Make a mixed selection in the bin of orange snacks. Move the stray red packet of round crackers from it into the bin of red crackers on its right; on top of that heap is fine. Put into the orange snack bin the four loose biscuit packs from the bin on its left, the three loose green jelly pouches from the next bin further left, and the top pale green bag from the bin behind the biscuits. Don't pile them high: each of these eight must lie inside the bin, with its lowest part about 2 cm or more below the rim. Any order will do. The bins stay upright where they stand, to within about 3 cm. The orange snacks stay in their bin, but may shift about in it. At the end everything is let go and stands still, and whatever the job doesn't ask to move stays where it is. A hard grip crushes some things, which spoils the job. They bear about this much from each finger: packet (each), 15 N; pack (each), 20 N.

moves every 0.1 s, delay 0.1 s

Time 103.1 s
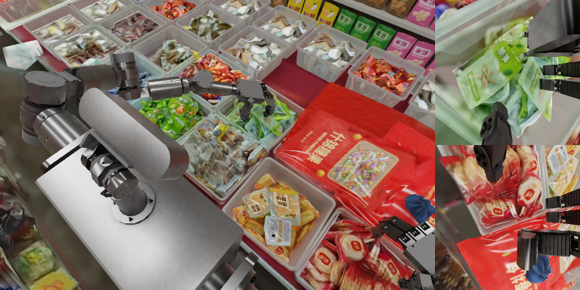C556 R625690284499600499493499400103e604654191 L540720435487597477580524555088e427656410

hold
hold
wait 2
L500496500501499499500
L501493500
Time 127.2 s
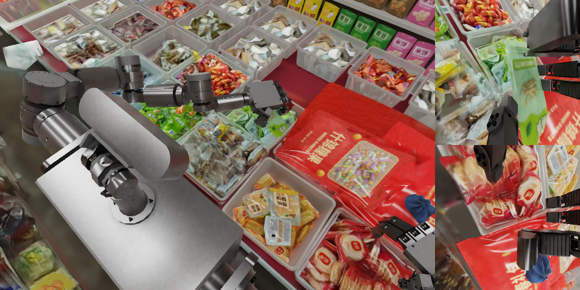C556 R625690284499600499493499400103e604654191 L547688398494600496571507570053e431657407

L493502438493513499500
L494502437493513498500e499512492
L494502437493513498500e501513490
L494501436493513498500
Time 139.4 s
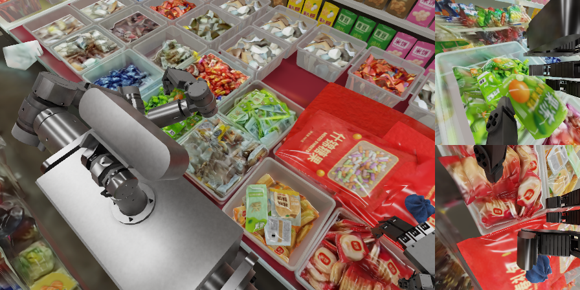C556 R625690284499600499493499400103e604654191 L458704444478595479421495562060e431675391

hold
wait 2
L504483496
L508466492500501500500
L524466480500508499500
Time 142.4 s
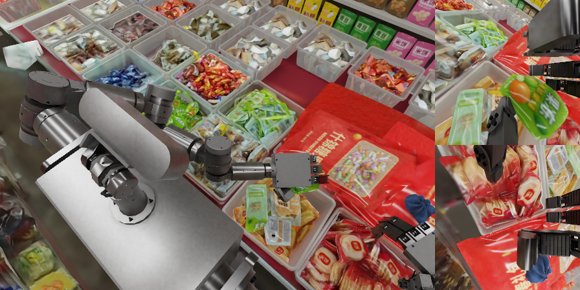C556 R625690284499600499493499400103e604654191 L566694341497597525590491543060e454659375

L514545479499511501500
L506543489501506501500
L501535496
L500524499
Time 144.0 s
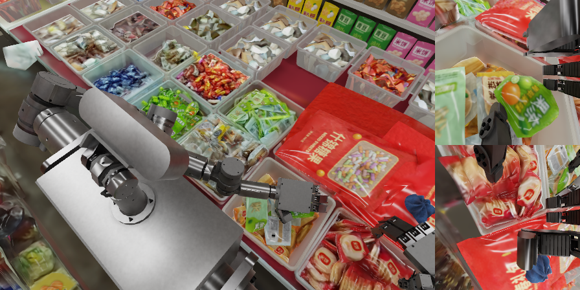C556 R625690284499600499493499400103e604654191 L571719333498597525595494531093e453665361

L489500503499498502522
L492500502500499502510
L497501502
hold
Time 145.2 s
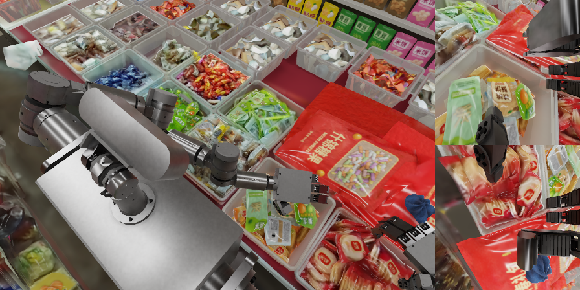C556 R625690284499600499493499400103e604654191 L564701337495598521593497537113e453659376

L468477540497489500500
L463485544496488500500
L460493548495486499500
L460497549494485499500
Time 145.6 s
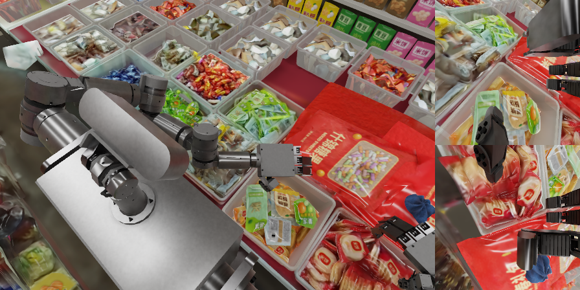C556 R625690284499600499493499400103e604654191 L551693352493599515586498550113e446660389

L459500549494484500500
L458500549494483500500
L457500548493482499500
L457500547493482499500
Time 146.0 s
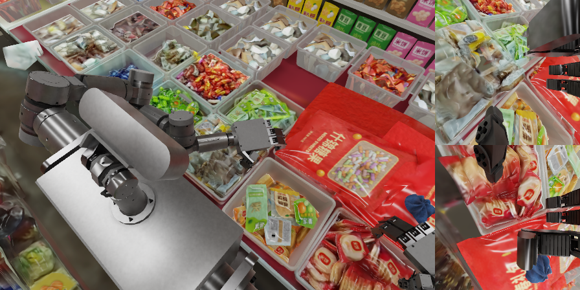C556 R625690284499600499493499400103e604654191 L531692374493600502570504572113e432664400

L455501546493482500505e472500519
L454501544493481500505e472498519
L452501543498482501500
L451501541503484502500
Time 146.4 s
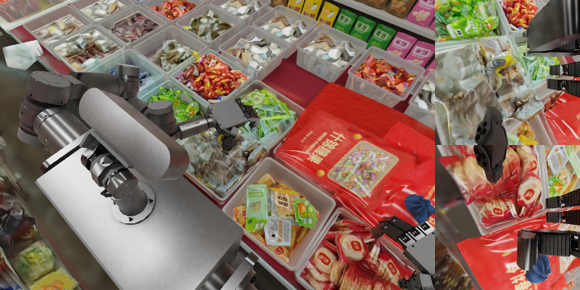C556 R625690284499600499493499400103e604654191 L512692393494599492548510587116e421664407

L451502539507485504500
L450503537511486506500
L448503535512487506500
L447503534511487506500
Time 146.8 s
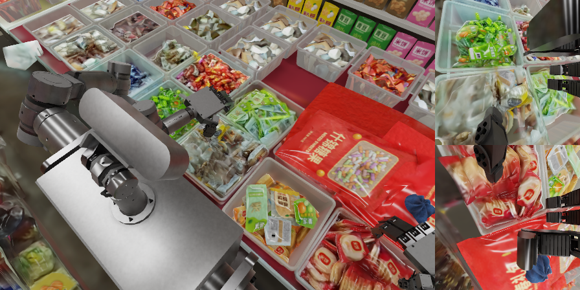C556 R625690284499600499493499400103e604654191 L490693409488599504528500596116e412664410

L446505532510487506500
L445507529510488505500
L443512523509490505500e474497506
L442516518508491504500e472499504
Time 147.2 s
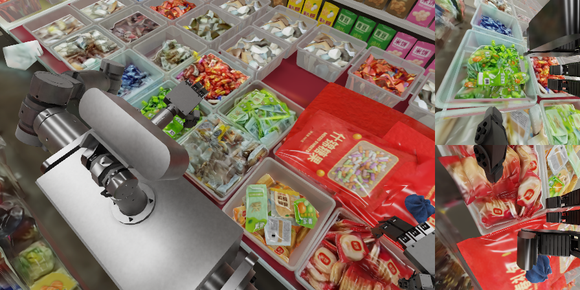C556 R625690284499600499493499400103e604654191 L467697420478596515512487598116e402665412

L446518510507492504500
L451520502506493504500
L463518498504496502505
L473515496
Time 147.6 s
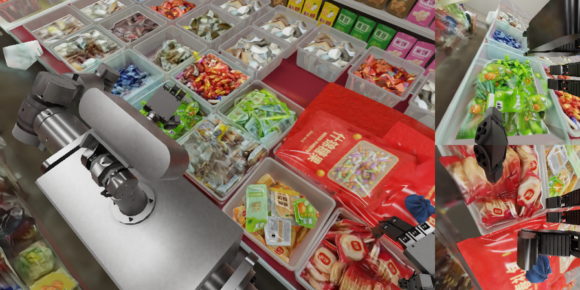C556 R625690284499600499493499400103e604654191 L447704422472594521503479598118e392667411

L487507497e486507494
L496502499e493505495
hold
hold
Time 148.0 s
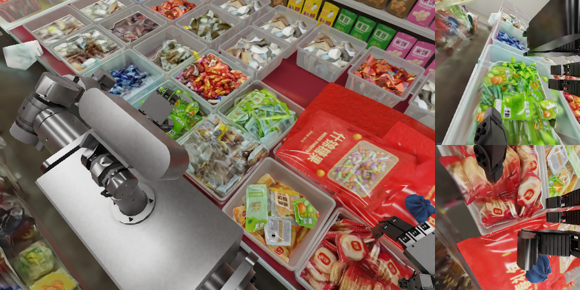C556 R625690284499600499493499400103e604654191 L443706422472594521503479598119e388669409

hold
L499515502501500502500
L499529504501501504500
L498534503501502504500
L498534503501502504500
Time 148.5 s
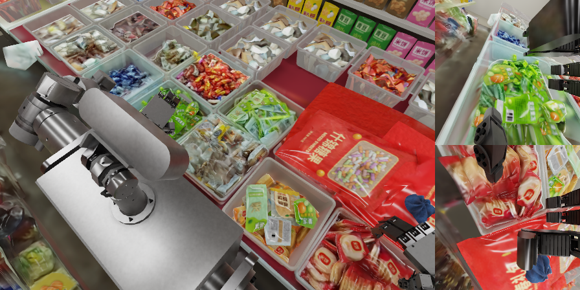C556 R625690284499600499493499400103e604654191 L443715423469592523505477597120e387670408

L498526501
L499517500
L500513500
L500512500
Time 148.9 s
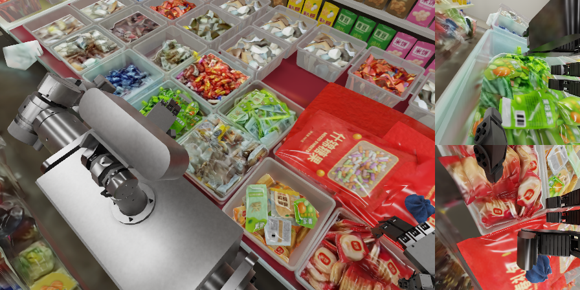C556 R625690284499600499493499400103e604654191 L442724424466591524506477597120e386672406

L500511499
L500510499
L500506500
hold
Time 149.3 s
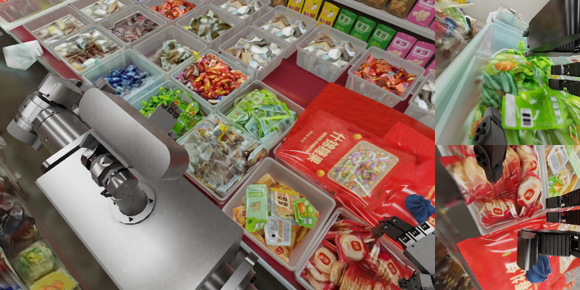C556 R625690284499600499493499400103e604654191 L442728424466591524507477597120e386674405

hold
hold
L501501499501501499495
L503501499503502499495
L503501500504502499491
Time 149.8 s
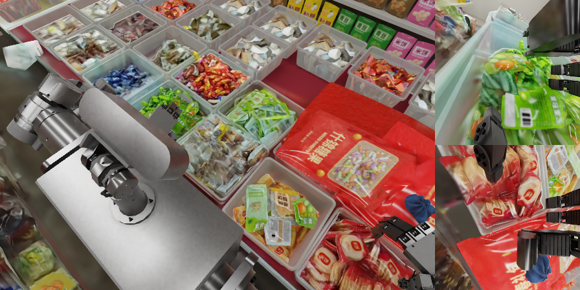C556 R625690284499600499493499400103e604654191 L443728424468591526507475596117e386674404

L503501500504502499491
L502501499504502500491
L500500500500500500491
L500500500500500500494
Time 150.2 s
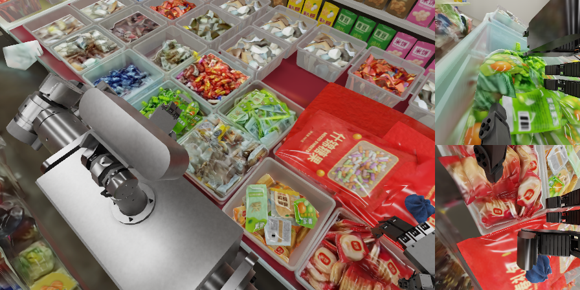C556 R625690284499600499493499400103e604654191 L443727424470591529508472596098e386675403

L497500502501501500493
L496500501
Le500500500
hold
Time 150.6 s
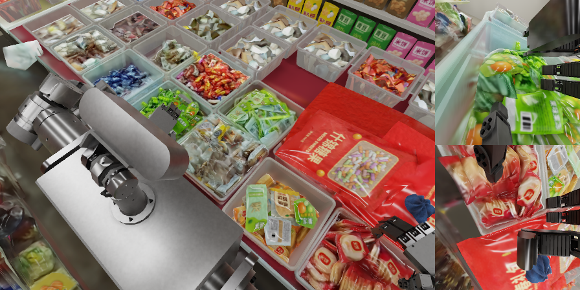C556 R625690284499600499493499400103e604654191 L443727424470590530509471595088e386674404

hold
L500495500499501499505
L500490500498502497505
L502489499496505494520
L503490498494507492519
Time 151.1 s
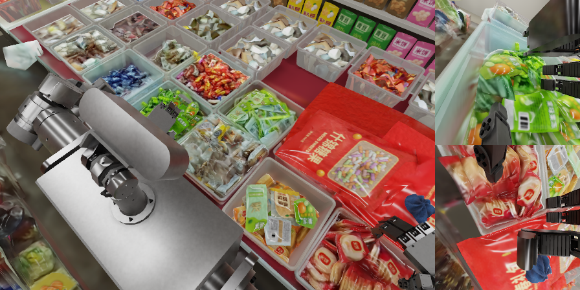C556 R625690284499600499493499400103e604654191 L443724424476593528511474596101e383672406

L503496499495506493520
L503501499496505494513
L502505499497503497506
L500508500
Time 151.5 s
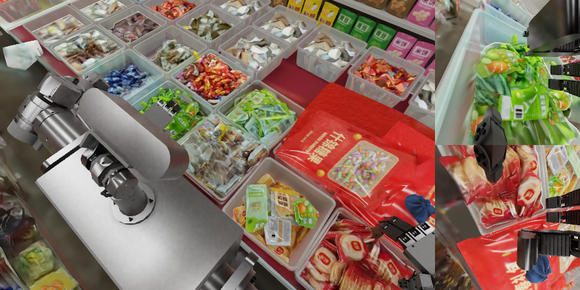C556 R625690284499600499493499400103e604654191 L444724423486596523516479597119e380668408

L500510500
L500510500
L500508500
L500507500
